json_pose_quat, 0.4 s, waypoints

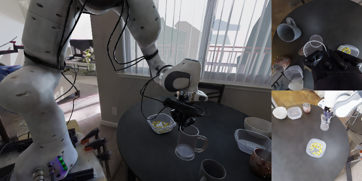R 538 -173 165, -1 0 -100, -16 99 0, 8. Camera 21 -518 611, 53 76 -38, 82 -57 1
{"arm": {"position": [0.538, -0.173, 0.165], "rotation": [0.003, 0.078, -0.997, -0.001], "gripper": 0.008}}

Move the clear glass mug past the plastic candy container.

{"arm": {"position": [0.577, -0.036, 0.222], "rotation": [0.000, 0.076, -0.997, -0.001], "gripper": 0.000}}
